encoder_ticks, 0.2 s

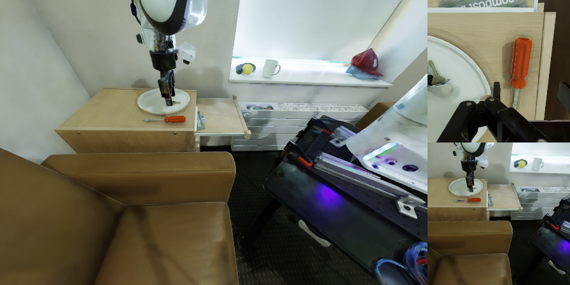R joints 30 45 0 -88 0 133 -22, 614 351 151, -1 0 -100, -77 63 1, 71. Camera 153 573 424, 48 -50 -72, -68 -73 6
2386,2554,2047,1048,2044,3556,1793,71

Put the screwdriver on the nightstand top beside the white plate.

2389,2544,2046,1036,2042,3555,1796,71
